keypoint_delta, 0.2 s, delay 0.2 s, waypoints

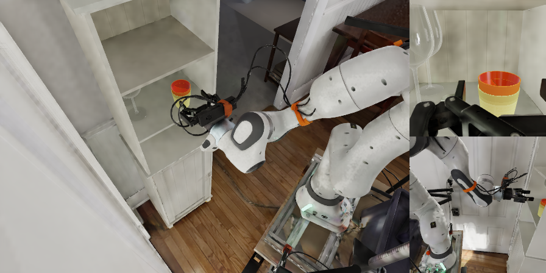R -50 639 635, -58 -1 81, 81 -1 58, 88. Camera 1385, 0 81 59, 100 0 0

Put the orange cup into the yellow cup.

R512497495499500502509499504
